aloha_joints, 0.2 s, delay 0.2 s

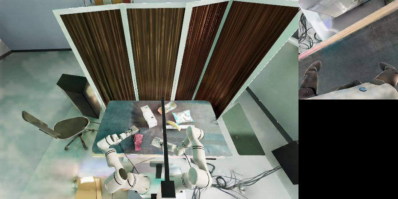R joints 83 -83 -6 -110 -35 48 -49, 314 -10 67, -4 -9 -100, 49 86 -10, 103, tips 8 69 147, 5 159 141, -12 82 91, -28 84 84, -47 84 82. L joints -61 -82 15 -60 88 38 -9, 464 219 20, -20 -15 -97, 75 -66 -5, 95, tips 9 68 143, 21 151 144, 23 87 85, 38 85 72, 55 86 65. Camera -107 30 1246, 67 2 -74, 0 -100 -3
[-1.058, -1.440, 0.260, -1.046, 1.528, 0.657, -0.156, 0.93, 0.009, 0.068, 0.143, 0.021, 0.151, 0.144, 0.023, 0.087, 0.085, 0.038, 0.085, 0.072, 0.055, 0.086, 0.065, 1.454, -1.455, -0.099, -1.918, -0.610, 0.832, -0.858, 1.00, 0.008, 0.069, 0.147, 0.005, 0.159, 0.141, -0.012, 0.082, 0.091, -0.028, 0.084, 0.084, -0.047, 0.084, 0.082]

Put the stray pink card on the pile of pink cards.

[-1.082, -1.290, 0.268, -1.220, 1.536, 0.687, -0.081, 0.79, 0.009, 0.070, 0.142, 0.021, 0.148, 0.144, 0.023, 0.087, 0.085, 0.038, 0.085, 0.072, 0.055, 0.086, 0.065, 1.453, -1.453, -0.099, -1.920, -0.616, 0.832, -0.854, 1.00, 0.008, 0.069, 0.147, 0.005, 0.159, 0.141, -0.012, 0.082, 0.091, -0.028, 0.084, 0.084, -0.047, 0.084, 0.082]
